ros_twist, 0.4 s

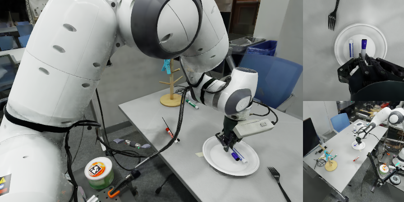R 618 -14 55, -3 -1 -100, -96 28 2, 18. Camera 82 -313 622, 44 74 -51, 84 -54 -6

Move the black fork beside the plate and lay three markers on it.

twist: {linear: {x: 0.000, y: -0.004, z: -0.038}, angular: {x: 0.01, y: 0.01, z: 0.01}}
gripper: {position: 0.000}
